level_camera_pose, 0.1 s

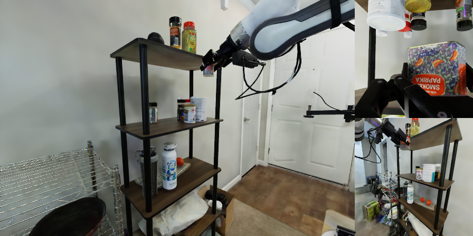R 140 -118 688, -50 48 72, -82 0 -57, 71. Camera 504, 0 16 99, 100 0 0
R535470422450548572418500443071

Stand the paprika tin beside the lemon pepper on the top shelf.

R544447430443546568424500435031
